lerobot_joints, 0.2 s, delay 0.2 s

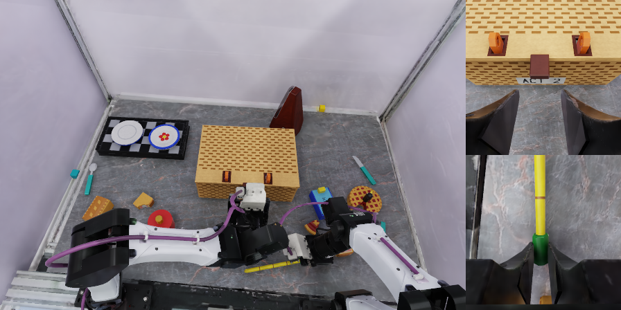R joints 11 71 33 -55 -32 -94, 139 -215 41, -14 51 -85, 97 26 -1, 18. L joints -74 103 65 -10 -70 -46, 253 -35 153, 96 3 -27, 4 -100 1, 51. Camera -83 -12 884, 55 3 -83, 8 -100 2
{"right_j1.pos": 11.0, "right_j2.pos": 70.6, "right_j3.pos": 32.6, "right_j4.pos": -54.8, "right_j5.pos": -32.1, "right_j6.pos": -94.1, "right_grip.pos": 20, "left_j1.pos": -74.3, "left_j2.pos": 102.5, "left_j3.pos": 64.9, "left_j4.pos": -10.5, "left_j5.pos": -69.8, "left_j6.pos": -46.4, "left_grip.pos": 58}

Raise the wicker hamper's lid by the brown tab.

{"right_j1.pos": 11.2, "right_j2.pos": 72.2, "right_j3.pos": 30.7, "right_j4.pos": -51.4, "right_j5.pos": -31.7, "right_j6.pos": -93.9, "right_grip.pos": 0, "left_j1.pos": -72.4, "left_j2.pos": 103.1, "left_j3.pos": 64.3, "left_j4.pos": -5.8, "left_j5.pos": -68.4, "left_j6.pos": -42.7, "left_grip.pos": 57}
